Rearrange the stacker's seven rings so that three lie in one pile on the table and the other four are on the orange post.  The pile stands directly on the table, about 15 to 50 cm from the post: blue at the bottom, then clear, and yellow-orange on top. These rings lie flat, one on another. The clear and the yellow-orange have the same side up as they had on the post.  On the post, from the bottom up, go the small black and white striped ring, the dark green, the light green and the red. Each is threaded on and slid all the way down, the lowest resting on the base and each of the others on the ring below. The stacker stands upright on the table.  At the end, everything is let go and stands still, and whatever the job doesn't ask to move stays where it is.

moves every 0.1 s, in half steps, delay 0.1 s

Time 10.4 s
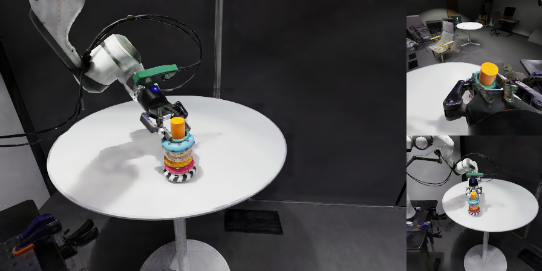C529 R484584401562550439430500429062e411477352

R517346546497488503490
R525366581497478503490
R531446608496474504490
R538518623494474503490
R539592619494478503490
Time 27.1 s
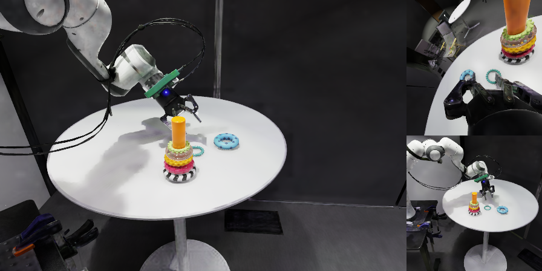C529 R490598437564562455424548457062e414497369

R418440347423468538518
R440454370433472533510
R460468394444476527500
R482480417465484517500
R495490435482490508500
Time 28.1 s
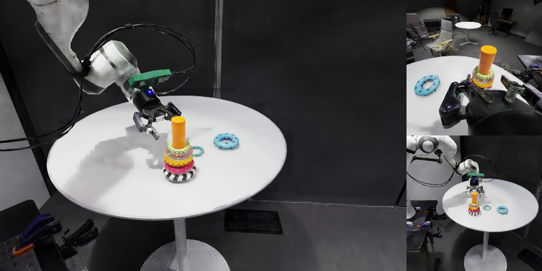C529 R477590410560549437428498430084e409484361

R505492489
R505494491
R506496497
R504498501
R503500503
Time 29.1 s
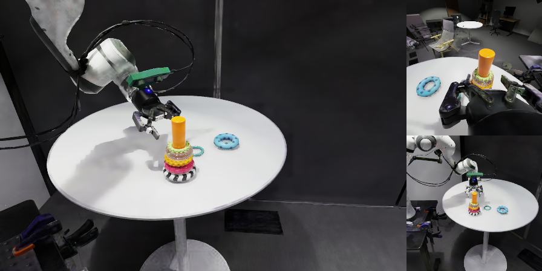C529 R477588408562550439430500429084e409481358

hold
hold
R500502503
R500502503
R500502503
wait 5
R514508488497502500494
R526514472497502500494
R537524461499502499495
R544532453
R533530459
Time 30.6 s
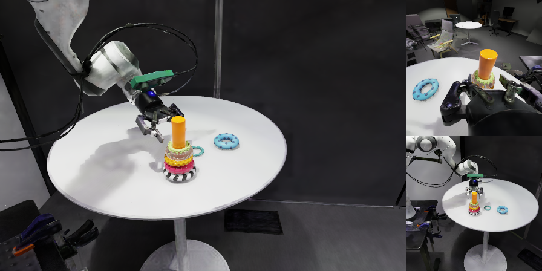C529 R480590406561550438429500430078e410482359

R522526468
R508516480
R501508490
R498502493
R498498493
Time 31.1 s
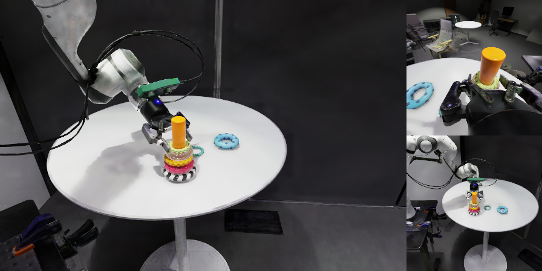C529 R484595402560550438428500430078e413483358

R498498493
R498498493
R498498493
R500496494
R498492496500498500460
R500490497500498500460
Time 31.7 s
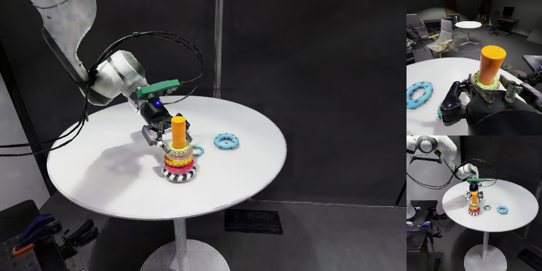C529 R484596401561550438429500430077e412483358

R499490499500498500460
R497496497501500501460
R499500499499500501460
R500500497499500501460
R500500500499500501460
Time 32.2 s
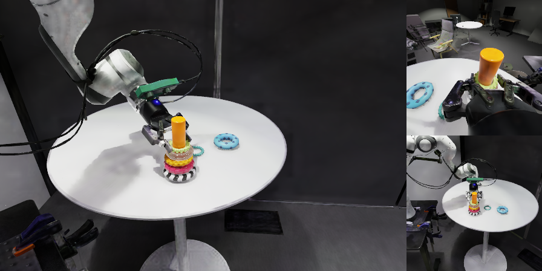C529 R484594401562550439429500429066e412482358

hold
hold
hold
hold
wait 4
R500476503
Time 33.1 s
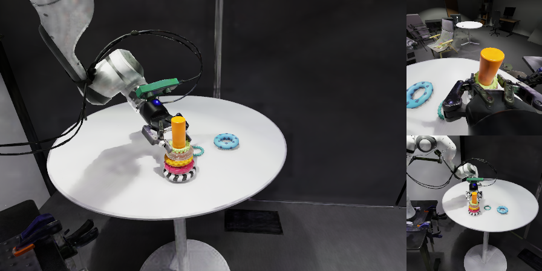C529 R484594401562550439430500429066e412482358

R502452507
R502400507
R502354507
R493326510500500500490
R485318516501496501490
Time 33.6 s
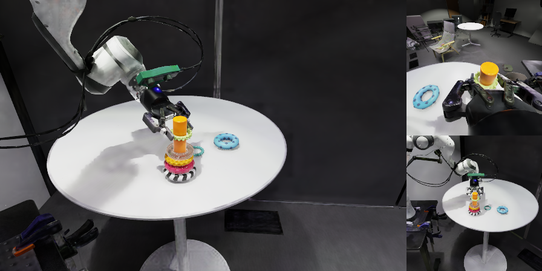C529 R486585402562549439431500428066e410478355

R464386559501488501490
R447460598499484501490
R438542622496484502490
R439598632494486500490
R452632630494488500490
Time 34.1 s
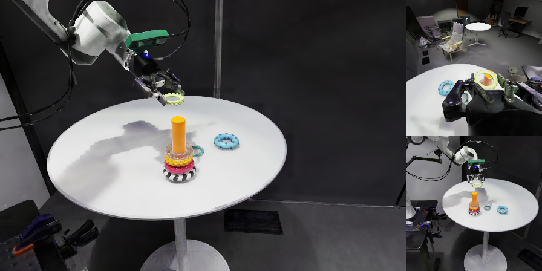C529 R479565416568552449439501421066e402473351

R466646627496492496490
R474654621497494494490
R478658617500494494490
R482664607500494494490
R486670597501494496490
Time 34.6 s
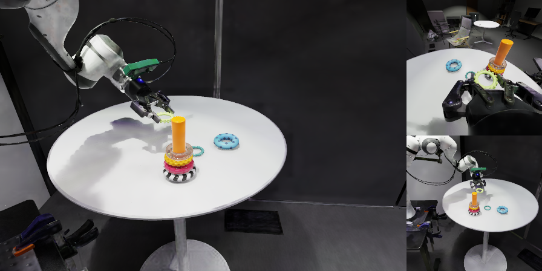C529 R469590437573551454448498415066e404490368

R493656575503496494490
R501642558503500494490
R508604541505502494490
R511574529505502494490
R511544524505502494490
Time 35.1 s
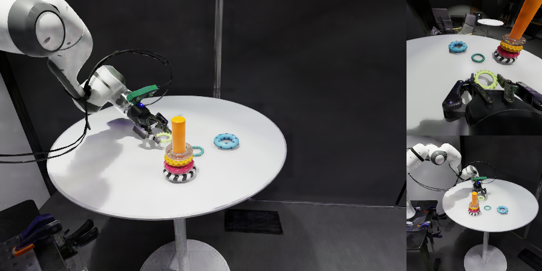C529 R466614446574550456451496413066e404509379

R511528518505502494490
R509518517504502496490
R506516514504502496490
R506516511504502496490
R506518508
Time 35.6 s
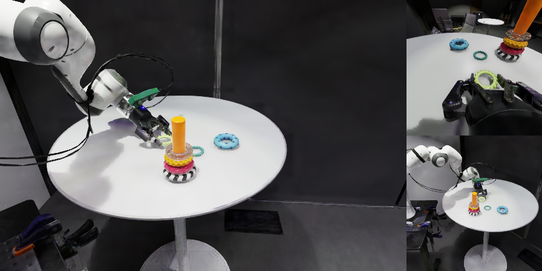C529 R467616448575551457451497413066e404513380

R504518507503502497518
R504518507503502497518
R503512506503502497518
R502506504503502497513
R500500500501502499505
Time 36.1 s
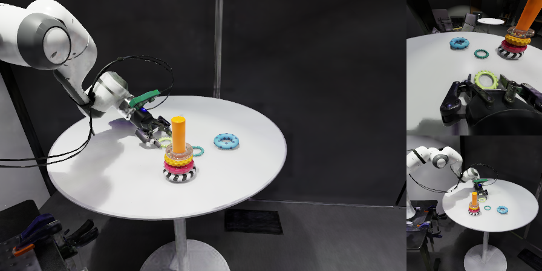C529 R468619449575550457450499413082e404515381

R499496499
R500494497
R498494496
R498496496
R497496494
R497496494
R498496496
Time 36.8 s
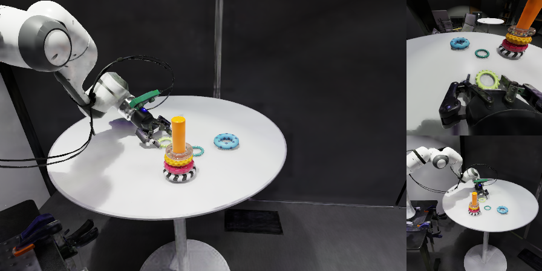C529 R468619449575550457450500413084e404516381

R498498496
R498498496
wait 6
R487476505
R476454511
R479434472499512501500
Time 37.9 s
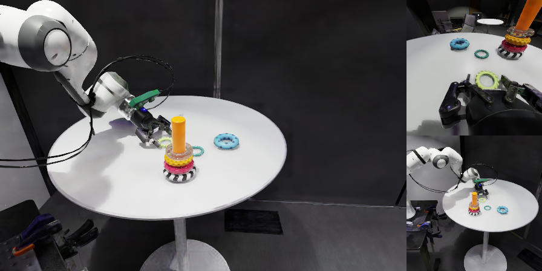C529 R468618449575550456450500414084e404515381

R488420431499522501500
R508428387500526503500
R522438359502526504500
R537452340503526503500
R541458333503524503500
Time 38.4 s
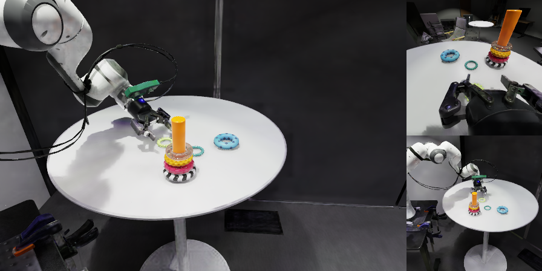C529 R467606439570549448440499420084e405506377

R536470353503520503500
R530480377506516503500
R521492416506510503500
R515500443509504503500
R506504470509502503500
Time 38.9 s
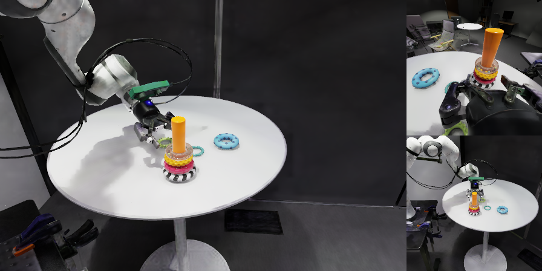C529 R476599413562547437429498429084e410491367

R501506487509500503500
R499506499507500504500
R500508503507500504500
R500508503507500504500
R500508503507500504500
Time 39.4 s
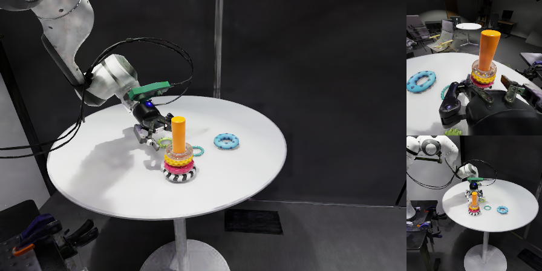C529 R476599410561548437429498430084e410489365

R501506501506500503500
hold
hold
hold
hold
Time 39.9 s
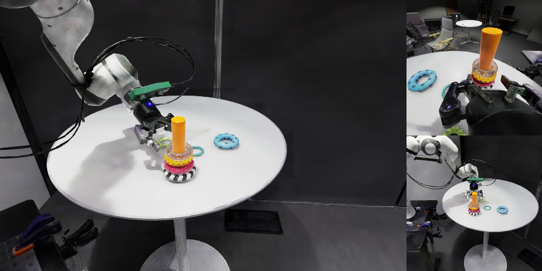C529 R476600410561550438429499429084e410488364

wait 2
R512502487
R524504471
R529504466
R530500468
R526496478
R522494485
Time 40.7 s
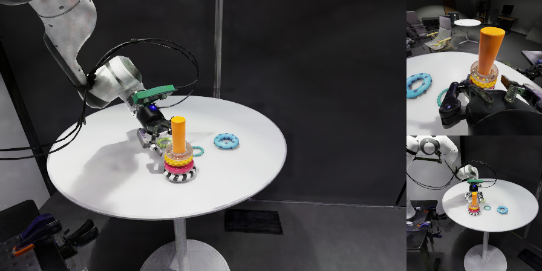C529 R479601405559551437428499431084e411487363

R518494489500494497500
R520494491498494496500
R518494492498494496500
R518494495498494496500
R514494500498494496500
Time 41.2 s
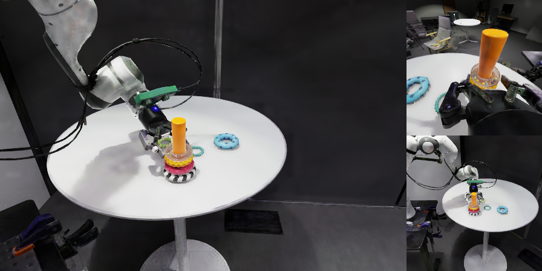C529 R481601402559551438428499431084e412485361

R513494501498494496500
R511494502498494496500
R511496502498494496500
R509496503
R506498503
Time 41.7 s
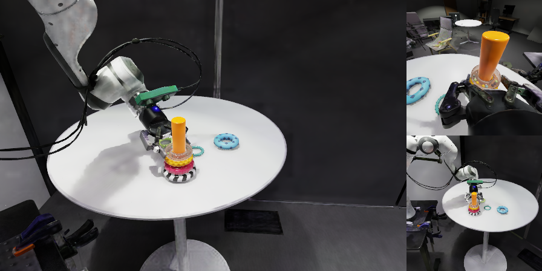C529 R482601402560551438429499430084e412485361

R503498503500500500460
R501500501500500500460
R501500501500500500460
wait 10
R499474501
R500450503
R500394503
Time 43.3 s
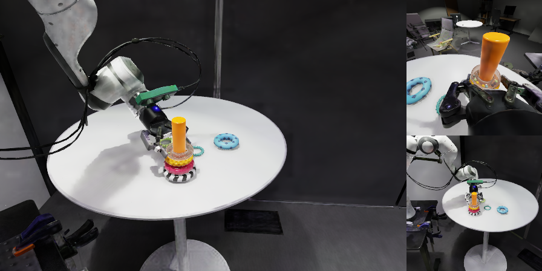C529 R483600403562550439430500429083e411484360

R499346499
R496312496
R490298490496498504490
R516350524496482507490
R546406556496466507490
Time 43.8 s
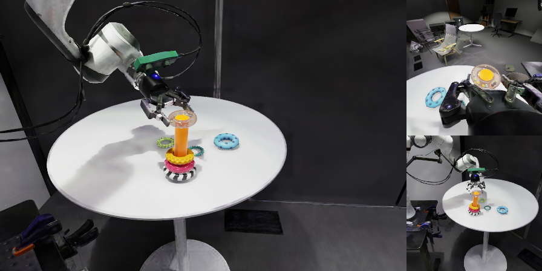C529 R486572406564549442432503427083e407475353

R575488584495460506490
R597552607493460504490
R607596617493466504490
R612622626492470503490
R610638628493472502490
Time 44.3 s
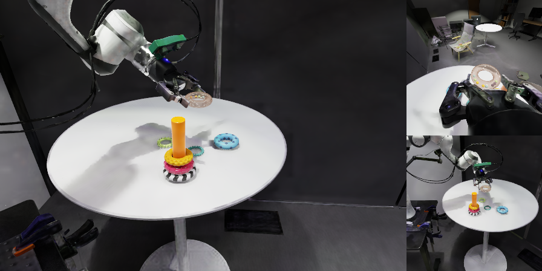C529 R497566419575550457449503414083e408474351

R609644629493472502490
R602650623494472500490
R599652617494470500490
R581642598496476499490
R565630580496482499490
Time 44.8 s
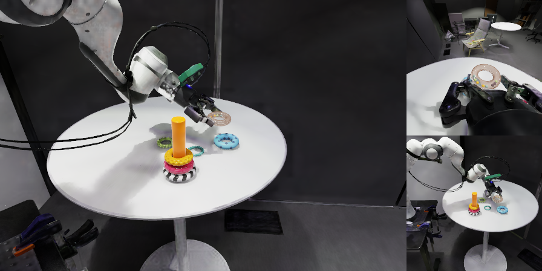C529 R516594440582551473468501405083e420496365

R544600558496488499490
R530574544496492499490
R518542533496494499490
R514520526
R509508522
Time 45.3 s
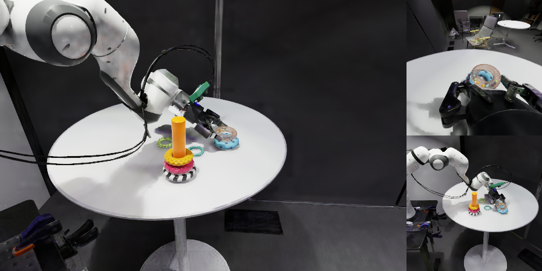C529 R522609446583551477472501404083e424512370

R506506520
R503508517
R502512513
R500512508
R499508504
